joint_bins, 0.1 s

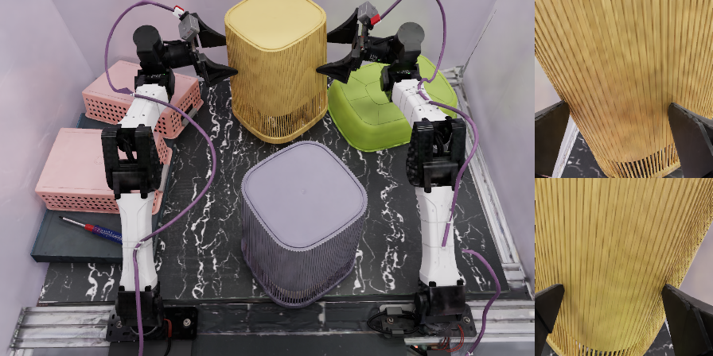R joints 3 146 126 43 -76 15, 588 -102 259, 16 98 8, 97 -17 15, 92. L joints -1 144 126 34 78 -7, 594 132 253, 19 -98 6, -97 -20 -14, 92. Camera -193 23 952, 52 2 -85, -1 -100 -3

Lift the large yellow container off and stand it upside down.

128 135 135 124 127 124 254 128 133 132 124 128 134 255
